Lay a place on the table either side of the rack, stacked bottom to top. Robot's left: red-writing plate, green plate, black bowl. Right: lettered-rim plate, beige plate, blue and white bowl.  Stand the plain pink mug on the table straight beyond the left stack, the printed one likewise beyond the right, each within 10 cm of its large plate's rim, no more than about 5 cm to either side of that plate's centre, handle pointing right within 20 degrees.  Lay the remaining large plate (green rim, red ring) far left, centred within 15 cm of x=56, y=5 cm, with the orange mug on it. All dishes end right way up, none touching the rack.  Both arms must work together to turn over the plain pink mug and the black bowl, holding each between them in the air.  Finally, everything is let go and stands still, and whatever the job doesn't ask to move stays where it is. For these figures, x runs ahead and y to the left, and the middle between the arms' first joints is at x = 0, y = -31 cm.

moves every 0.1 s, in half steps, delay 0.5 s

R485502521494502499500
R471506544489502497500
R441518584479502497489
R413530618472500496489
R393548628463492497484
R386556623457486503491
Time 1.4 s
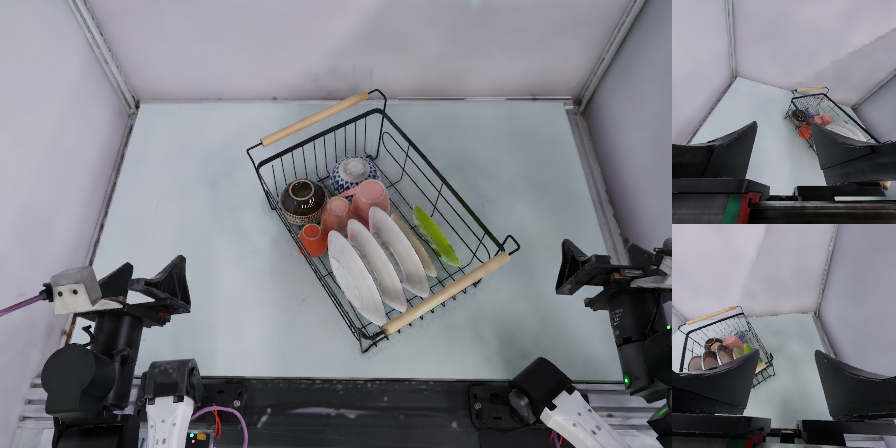C559 R588651328507498600600507494086 L432659329501494600595468497085

R388558558443464510488
R386550498431442517493
R395526464429434523489
R399526455428432524493
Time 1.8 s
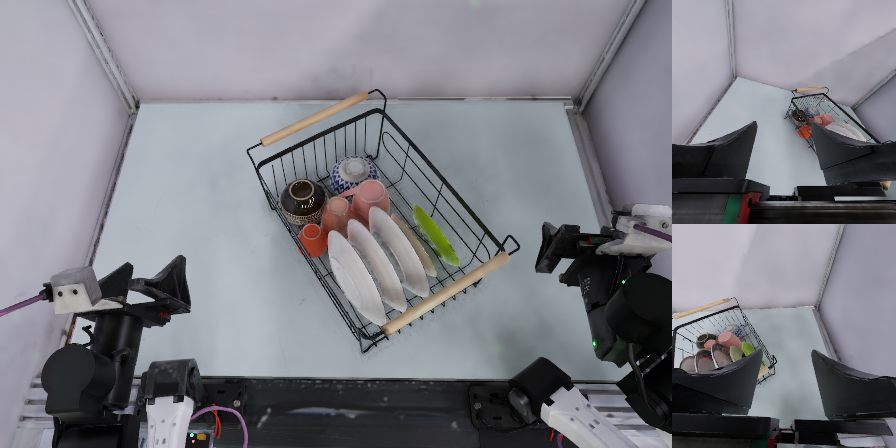C559 R578656343508514599600498492073 L432659329501494600595468497085

R399542471426434520490
R396562492420436515494
R398572495416434512489
R403564492417434514493
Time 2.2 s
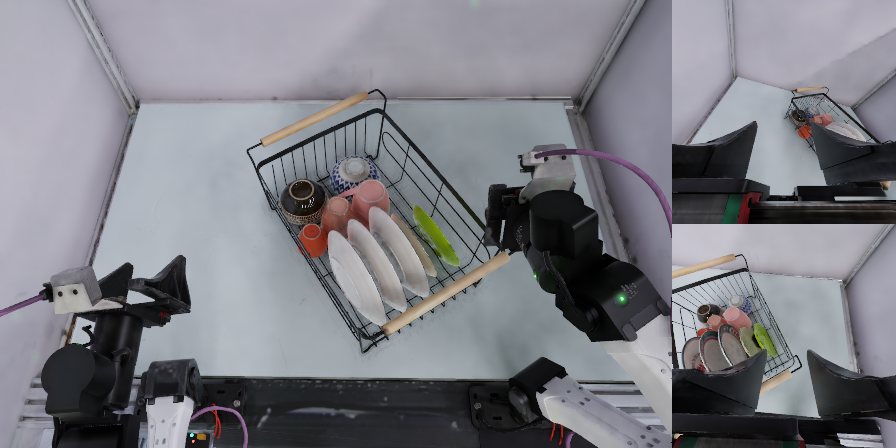C559 R562665352489546588599499512059 L432659329501494600595468497085

R411538478426436518489
R417512465433438521494
R431504477449450520493
R445508492462460514500
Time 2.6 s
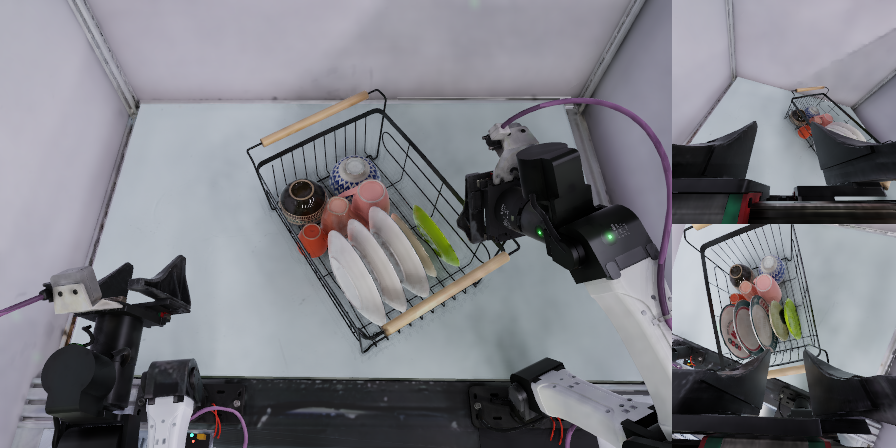C559 R548673353465574558592516535048 L432659329501494600595468497085

R468508490476474510500
R483496484486482508500
R492484479494490509500
R493478481497492507500
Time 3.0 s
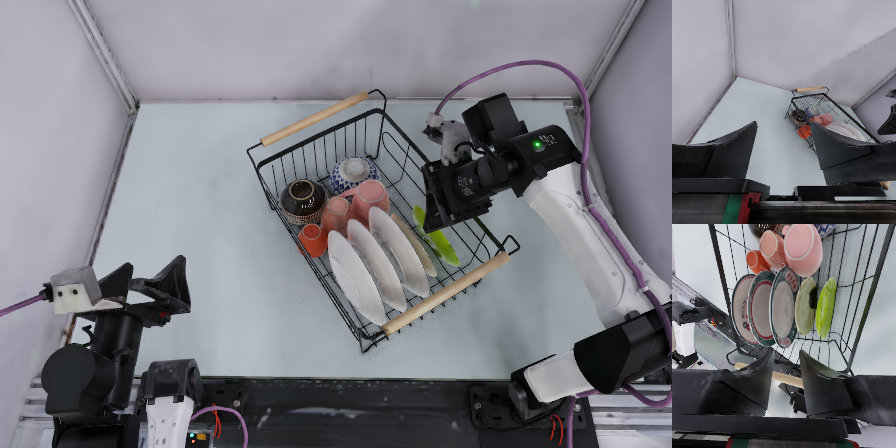C559 R535681356450585515579537549036 L432659329501494600595468497085

R493480485499494506500
R494482487499494506500
R495486489499496506500
R496492490
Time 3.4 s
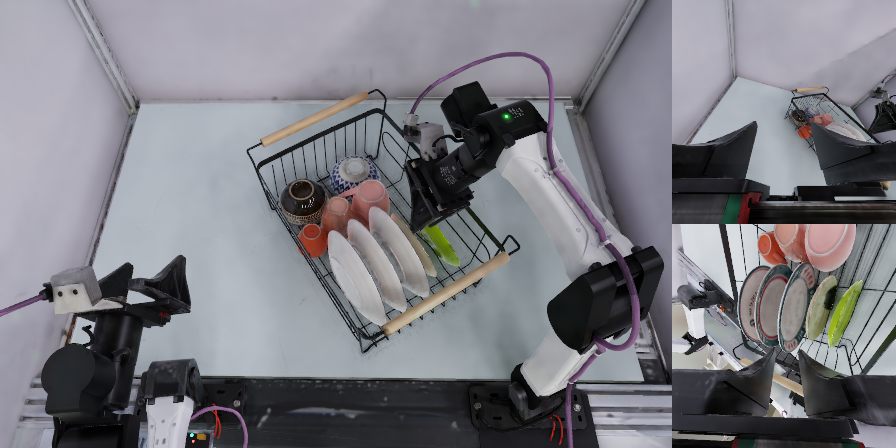C559 R533684356448585505575542551035 L432659329501494600595468497085

R499496494
R501496497
hold
hold
